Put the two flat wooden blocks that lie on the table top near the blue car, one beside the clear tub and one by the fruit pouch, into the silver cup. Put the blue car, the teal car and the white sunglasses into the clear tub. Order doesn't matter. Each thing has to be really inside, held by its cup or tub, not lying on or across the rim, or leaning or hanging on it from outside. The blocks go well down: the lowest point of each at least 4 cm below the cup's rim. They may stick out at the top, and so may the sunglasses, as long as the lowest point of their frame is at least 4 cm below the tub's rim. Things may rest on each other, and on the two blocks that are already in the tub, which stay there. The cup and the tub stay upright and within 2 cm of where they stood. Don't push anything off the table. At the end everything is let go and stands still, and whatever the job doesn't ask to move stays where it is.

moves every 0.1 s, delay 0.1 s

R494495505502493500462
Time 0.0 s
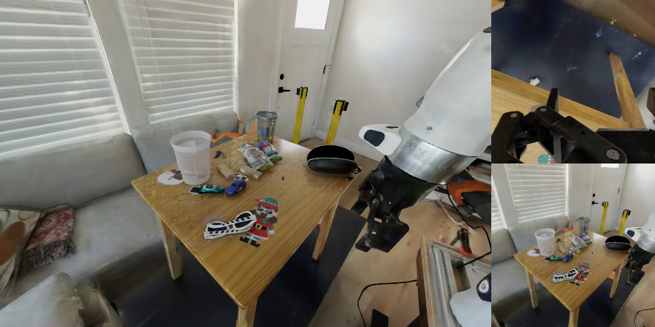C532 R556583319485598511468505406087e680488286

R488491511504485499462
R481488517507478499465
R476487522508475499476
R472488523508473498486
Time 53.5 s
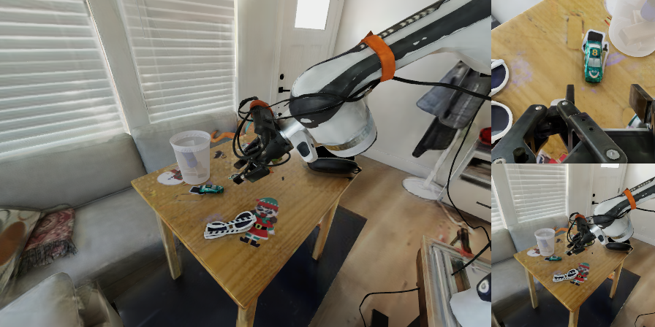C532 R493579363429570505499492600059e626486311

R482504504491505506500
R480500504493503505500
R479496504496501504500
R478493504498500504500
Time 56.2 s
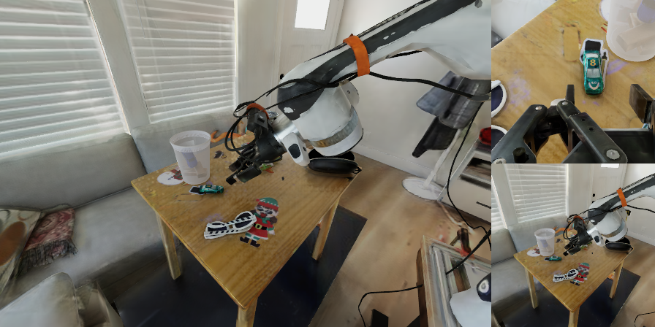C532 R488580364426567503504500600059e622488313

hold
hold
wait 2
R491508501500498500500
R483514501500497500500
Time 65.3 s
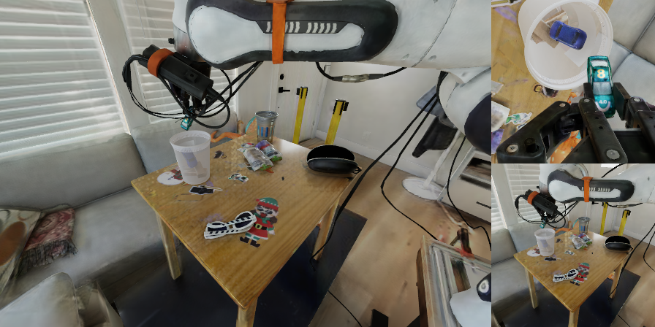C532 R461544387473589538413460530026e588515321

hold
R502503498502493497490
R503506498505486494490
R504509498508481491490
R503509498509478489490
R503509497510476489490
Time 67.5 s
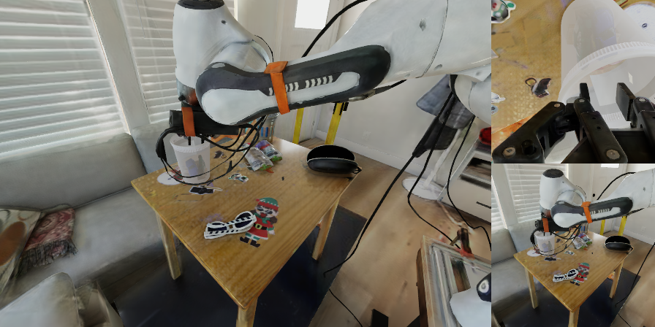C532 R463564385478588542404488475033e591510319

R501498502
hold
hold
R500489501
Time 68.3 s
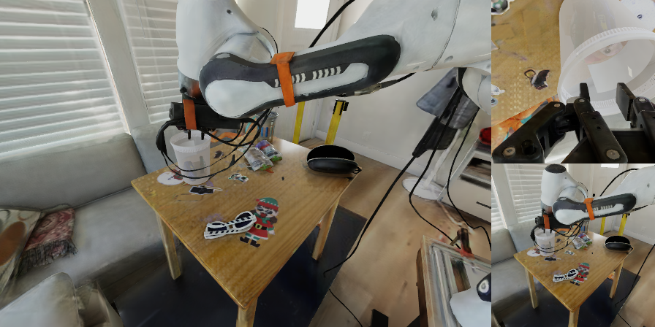C532 R464557386476587543404484478033e594507318

R519485471484520508540
R523498465483521508540
R527508462482522507531
R530513461481522507522
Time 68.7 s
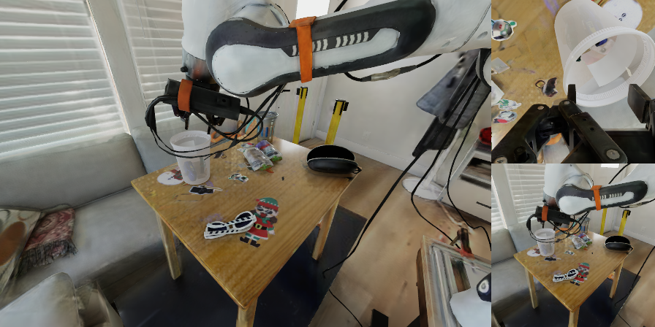C532 R468553379475590537404473499065e599502316

R530514462481523507512
R529514463482523508500
R528514464482523508500
R527514464482523508500
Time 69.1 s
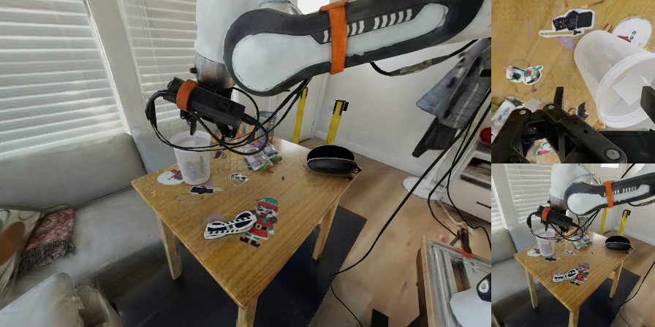C532 R476557369476593528408469525078e606496313

R526514464482523508500
R525514465482524507500
R524514465482524507500
R523514466482524506500
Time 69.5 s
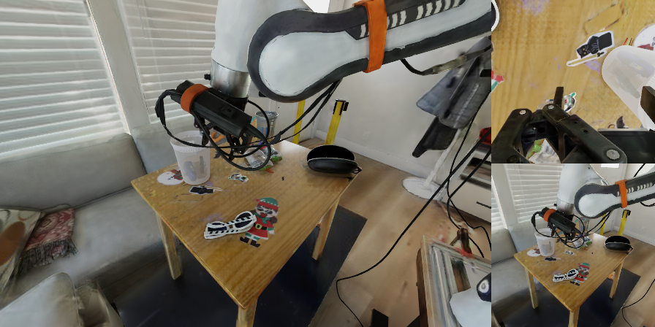C532 R484563360476595519419470550078e614491312

R523513466483524506500
R522513466483524505500
R522513466483524505500
R521512467482525505500
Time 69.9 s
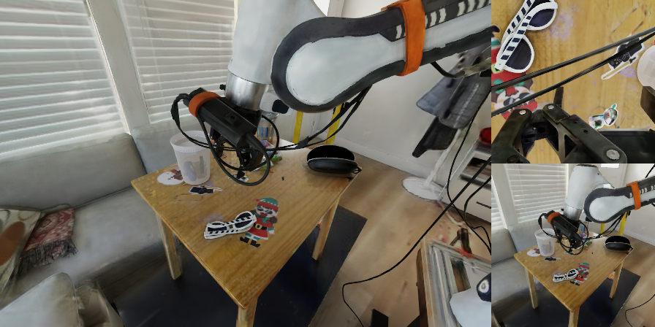C532 R491568351476597511434476571078e620488310

R520512468482525504500
R513506477486518503500
R510505478488516503500
R507503480489516503500
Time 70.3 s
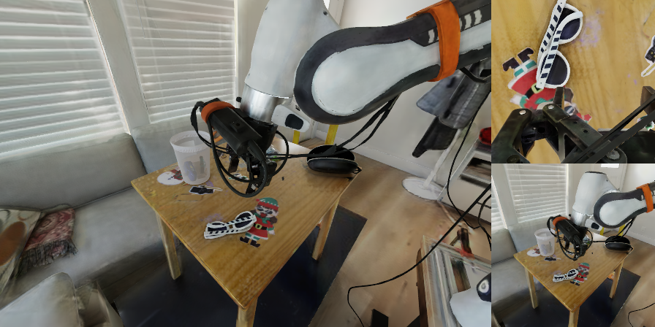C532 R497573344476597503450485585078e626486309

R506504479489516503500
R503501483491512503500
R501499486491510503500
R499498488492509502500
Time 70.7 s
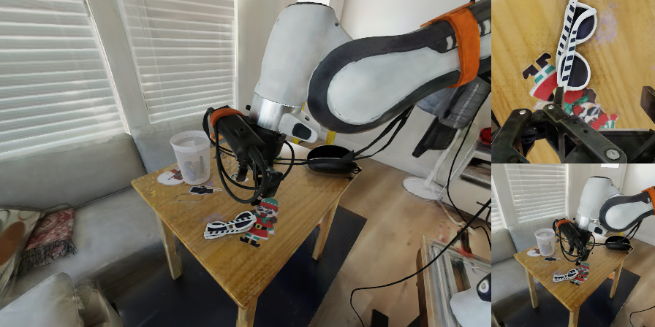C532 R501576339476597499460491591078e629485309

R498498489492509502500
R497498489493509502500
R496497489493508502500
R496497489493508503500
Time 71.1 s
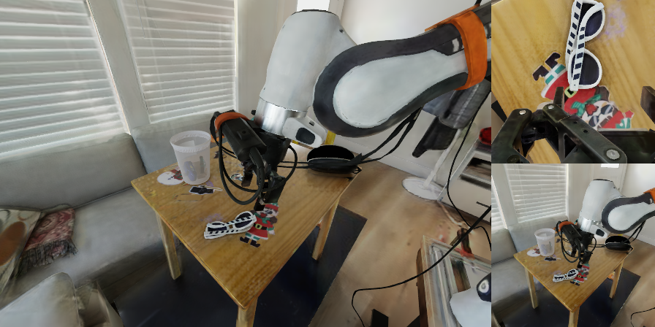C532 R503578337476597496467495594078e630485309

R495496489493508503500
R494495492495506503500
R493493494496504502500
R491491495497503502500
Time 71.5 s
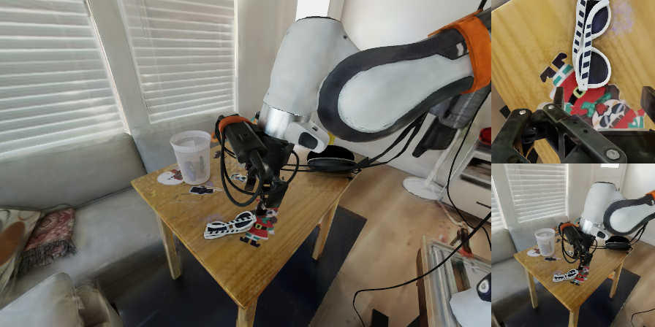C532 R504580336476597495471498596078e631484309

R490491496497503502500
R490491496497503502500
R490491496497502502500
R491491497497502502500
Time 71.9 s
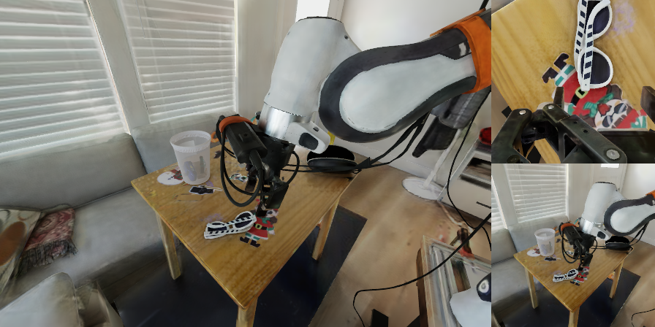C532 R504579335475597494472499596078e631484309

R492493499
R494495501
R496498502
R498501502
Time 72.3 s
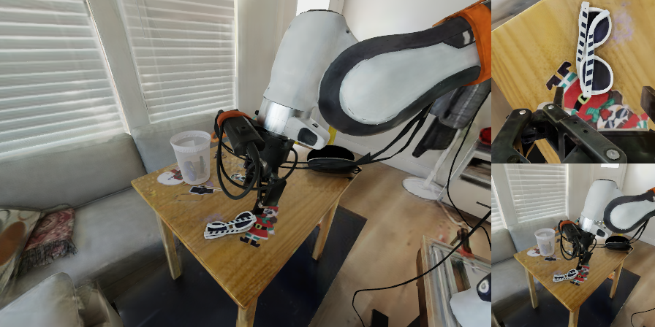C532 R502577334473596492474500596078e632484309

R499502502
R500503501
R500503501
R500503500
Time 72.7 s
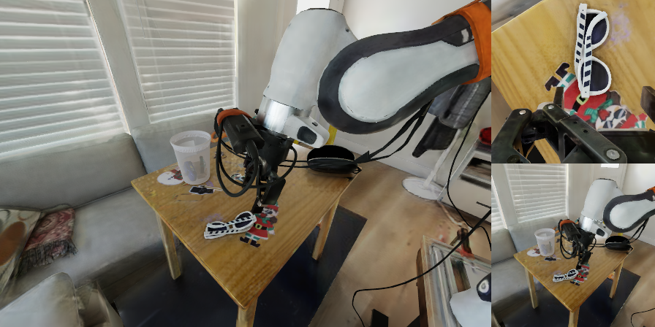C532 R502577334473596493474500597078e631484309

hold
hold
hold
hold
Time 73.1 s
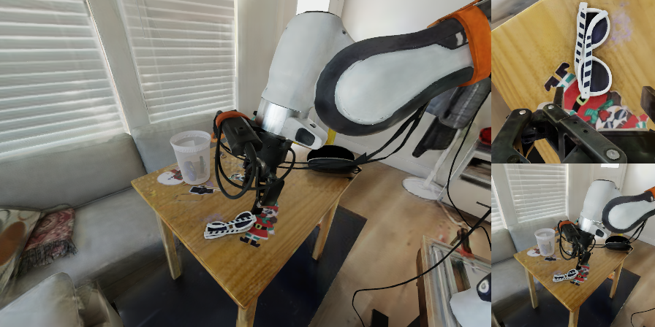C532 R502578334474596492474500597078e630485309

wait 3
R497510500500499500500
R493520499
R491529498
R488535499501498501500
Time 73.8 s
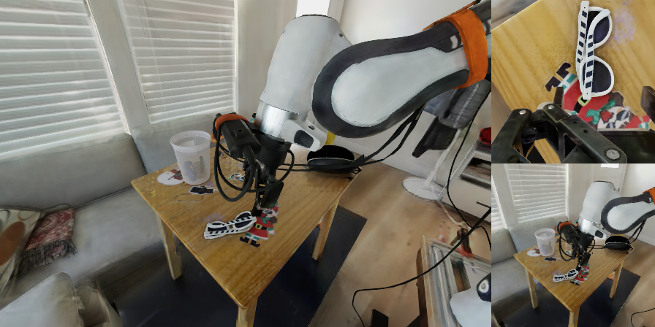C532 R502581334475596491474502597078e628485309

R488534500502498502500
R489531501502498502500
R491525501502498503500
R493519501501499503500
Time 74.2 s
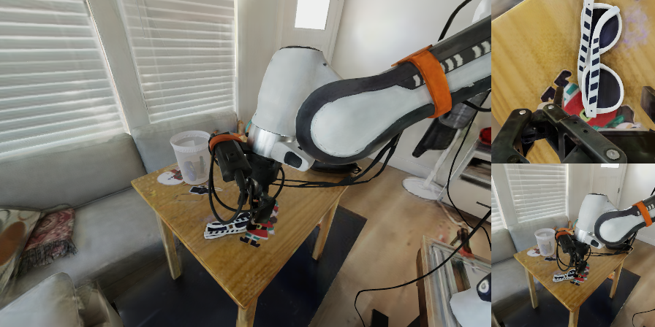C532 R499590333476597492473502596078e623487309

R495512501501499503500
R497506502501499503500
R498502502501499503480
R498501502501498503480
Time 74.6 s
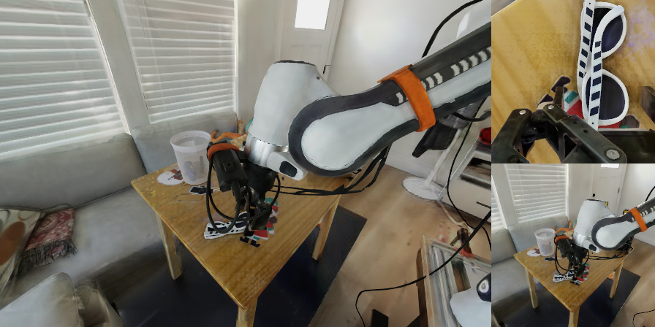C532 R498593333476597491474502596074e621488309

R498500502501498503483
R499500501502498503494
R500501501
R501502500
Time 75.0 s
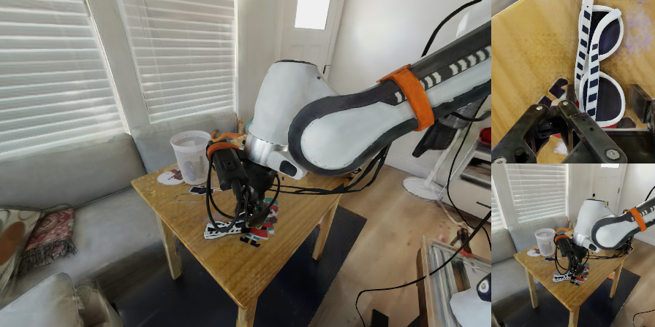C532 R497593334474596492472501596058e621488309

R503502500
R503501500
R502499500
R502498500
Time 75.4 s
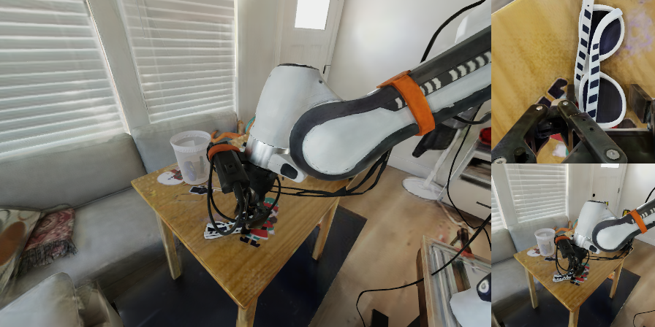C532 R497594334474596492472500596058e621488309

R502497499
R502498499500500500460
R502498499500500500460
R502498499500500500460
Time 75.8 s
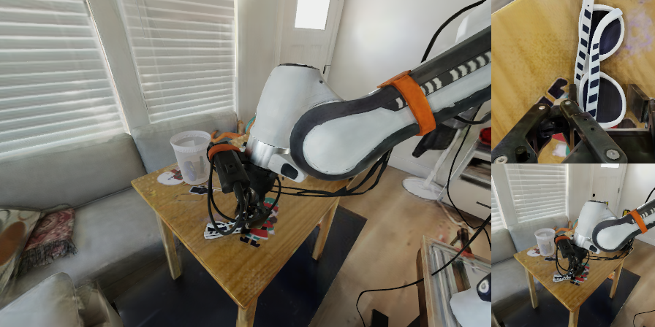C532 R497593334473596492472500596046e621488309

R502499500500500500460
R501500500500500500460
R500500500500500500460
hold
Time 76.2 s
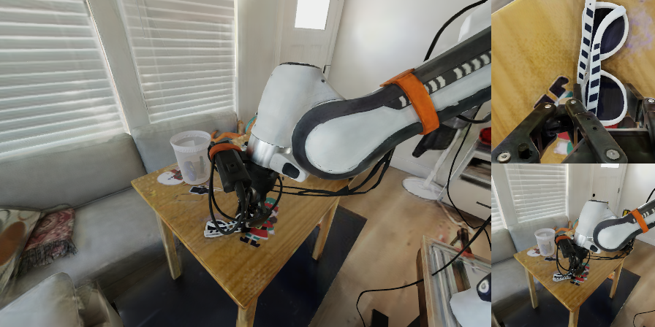C532 R498593333473596492472500596046e622487309

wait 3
R499487500
R499473500
R495460509508496498490
R491452517515493496490
R487450525520491494490
R483452529522490493490
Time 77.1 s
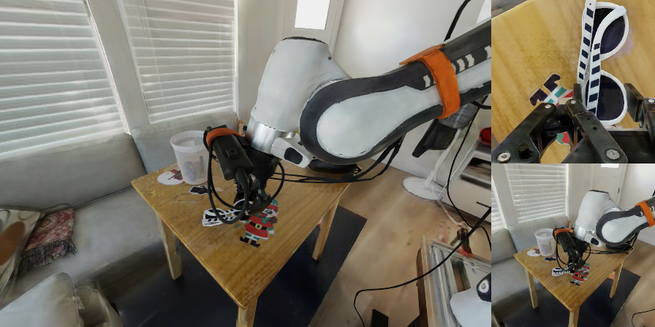C532 R496581337473596502465489593046e625486309

R480455532523490491490
R478457535523490491490
R475459537524491490490
R473462538524490489490
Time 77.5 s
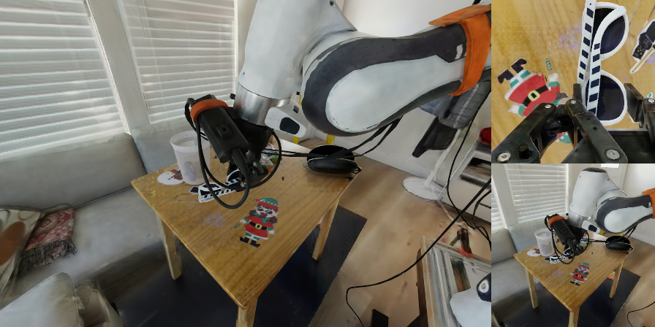C532 R493566345477595521453470583046e623487308

R471463539524490488490
R470464540524490487490
R469463541525490486490
R469463541525490485490
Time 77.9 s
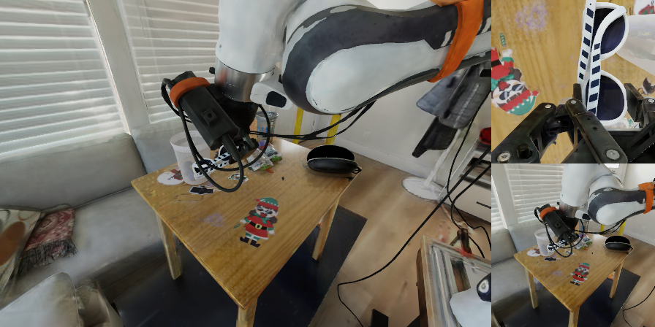C532 R487554356483590541440458568046e617489308

R468463541525490485490
R467463541524491484490
R467463541524491484490
R467463541524492483490
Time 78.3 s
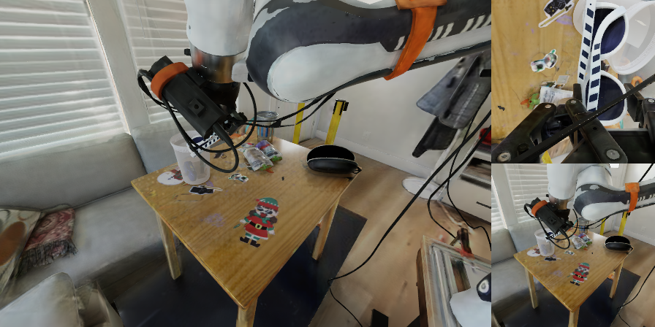C532 R481542367488580559428452550046e608495308

R466465542524492483490
R466466542524493482490
R467474539522494483490
R469482534520496485490
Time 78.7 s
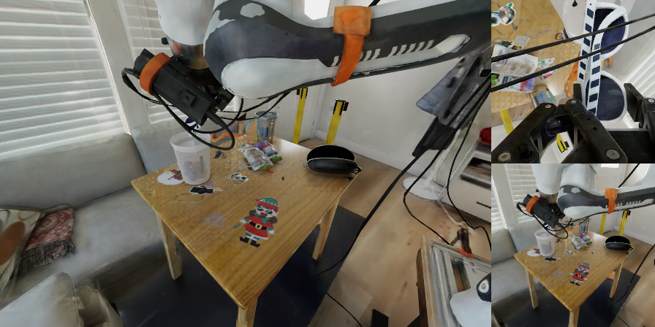C532 R475531379493567574417455533046e597503308

R473490528517497488490
R477494523514498490490
R483496516510499492490
R488501511508500493490
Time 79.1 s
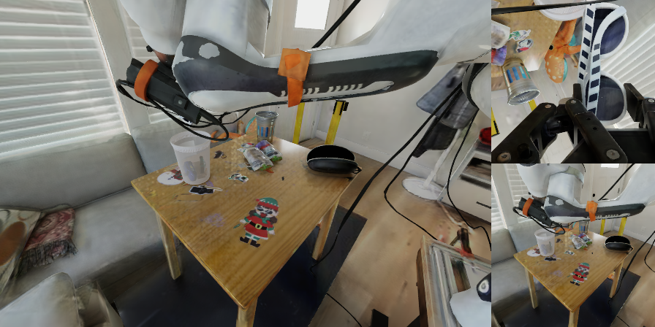C532 R469529386496558581412460524046e588512309

R490505507508500494490
R492508505507500494490
R493510504507500494490
R494510503507499494490
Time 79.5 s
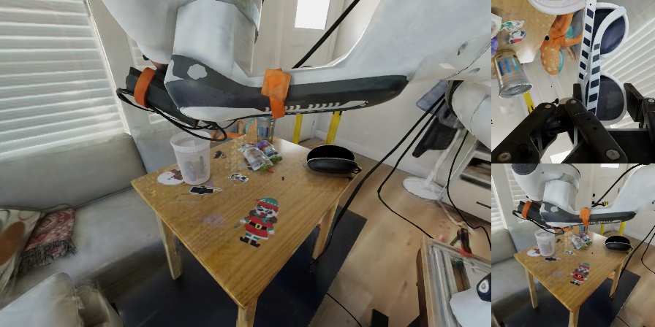C532 R467530388497555584410462522046e585516310

R494510503507499494490
R494509502507499495490
R494508501506499496490
R494506500505499497490
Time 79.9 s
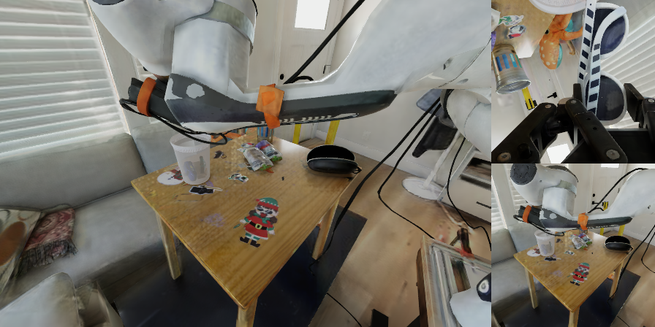C532 R467532390499551586409464520046e584517310

R495504499504499498490
R495503499503499498490
R495503499503499498490
R495504498503499498490
R495504498503499498490
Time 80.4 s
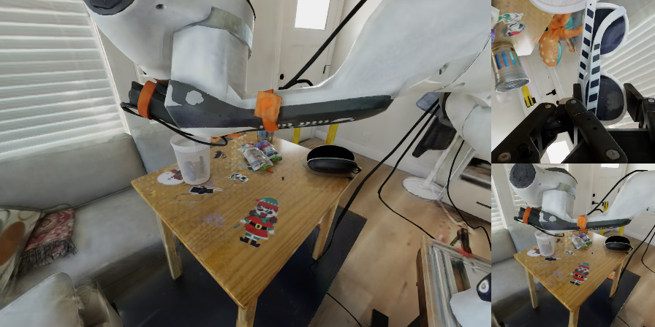C532 R467532390499550587408465519046e584518309

R496503499
R497501500
hold
R499498501
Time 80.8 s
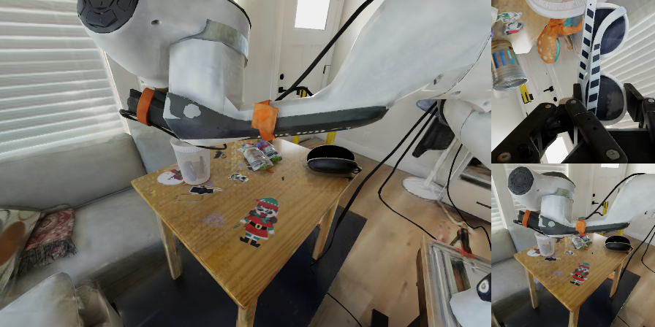C532 R466534389499548588408466518046e583519309

R500497501
R499498500
hold
hold
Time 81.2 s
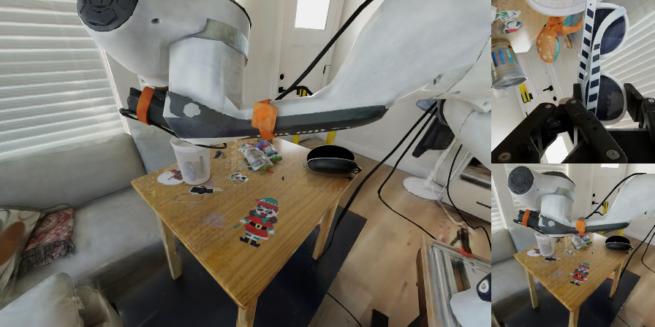C532 R466533389499548588408466518046e583519309

hold
hold
hold
hold
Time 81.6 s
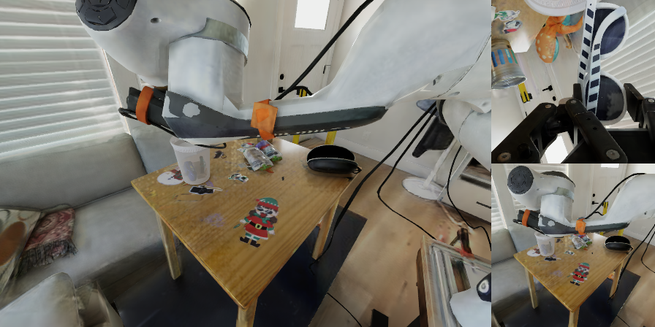C532 R465533389499548588408466518046e583519309

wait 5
R505511498
R509521498
R510531497
R511535496
R512533495
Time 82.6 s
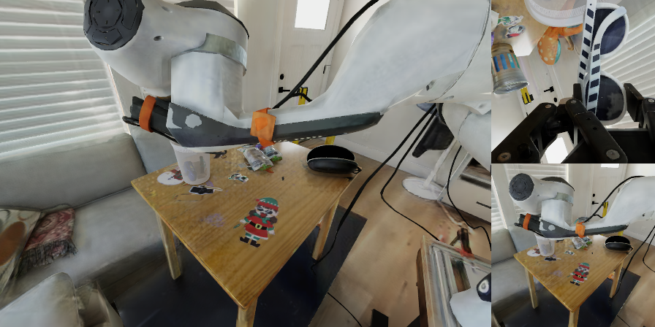C532 R466540390500548588407467518046e583519309

R513530495
R513526495
R513524496
R512521496
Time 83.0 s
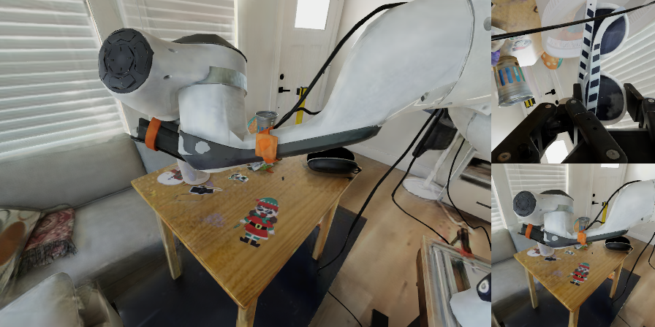C532 R466549390500548587407467518046e584518308

R511518496
R510511496500500502514
R510505497500500502514
R509500497500500502514
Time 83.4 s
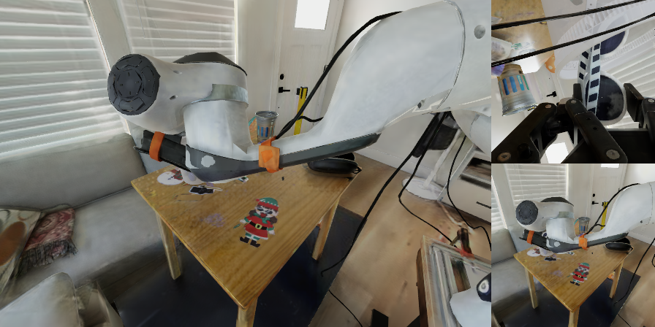C532 R467554389501549587407468519052e584517308

R509498497500499502508
R509498497
R509499497
R510501498
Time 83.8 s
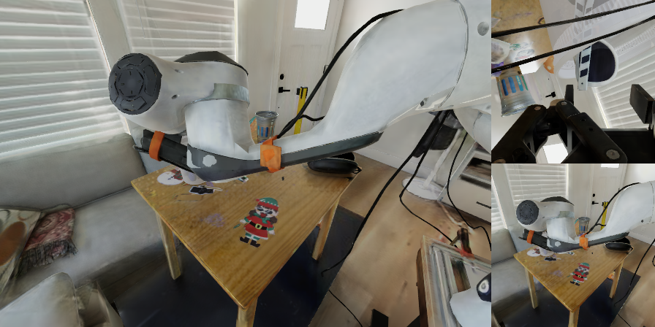C532 R466552389499548588408465518060e585516307

R510507499
R509512501
R507515502
R503512503
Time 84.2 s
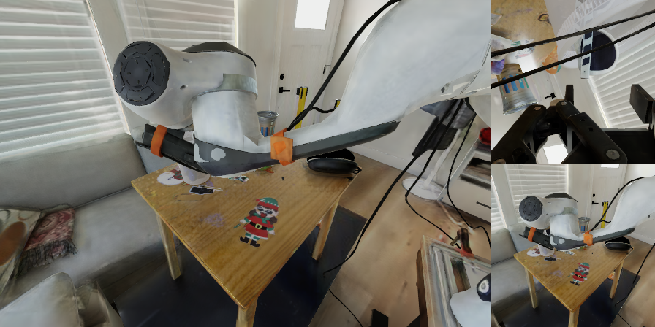C532 R469552388498549587408465518060e588513307

R501499502
R499486501
R498469500
R498457499499500500500
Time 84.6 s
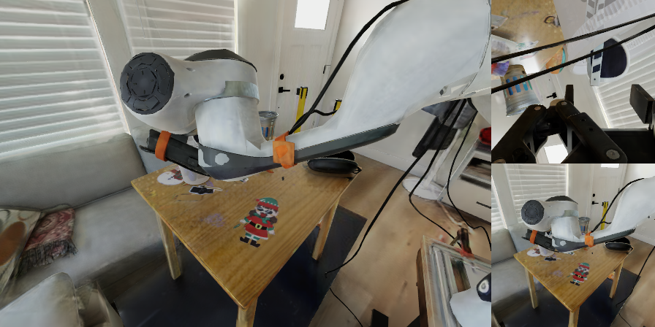C532 R470552389499549587408465518060e589511307

R510452494492500499528
R523452488485501498528
R526465486483501498524
R522477486485501498515
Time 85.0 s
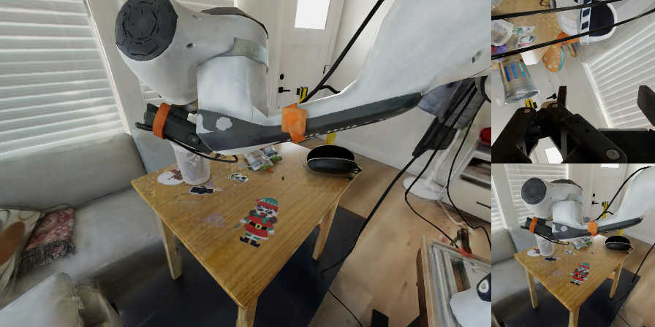C532 R474538387498554584408465520082e592507307

R516489488488500497505
R513500490490500497500
R510504491491500496500
R510504492492500497500
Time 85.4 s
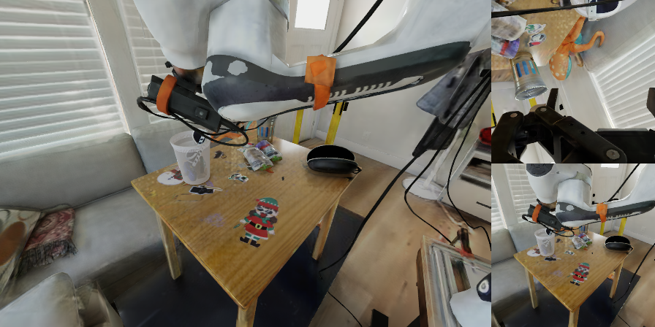C532 R477534385498560580409466522087e596503307

R511501492492500497500
R510500492492500497500
R508500493493500497500
R506501494494500497500
